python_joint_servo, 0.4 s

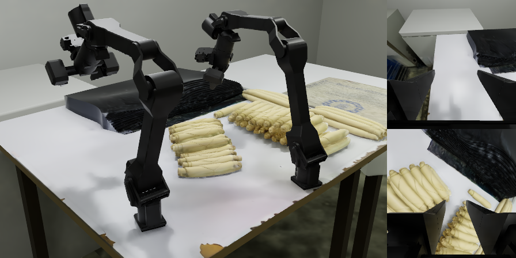R joints 11 108 105 -65 1 -41, 431 -148 186, 37 6 -93, 74 -62 25, 40. L joints 15 70 73 -44 0 0, 341 318 277, 73 19 -65, 25 -97 0, 86. Camera -811 461 604, 85 -36 -39, -39 -92 0
right.servo_j([0.199, 1.885, 1.829, -1.134, 0.014, -0.719])
right.gripper.move(0.040)
left.servo_j([0.258, 1.220, 1.281, -0.769, 0.005, -0.005])
left.gripper.move(0.086)

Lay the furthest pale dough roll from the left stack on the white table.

right.servo_j([0.300, 2.223, 2.093, -1.313, 0.032, -1.088])
left.servo_j([0.380, 1.219, 1.279, -0.762, 0.006, -0.004])
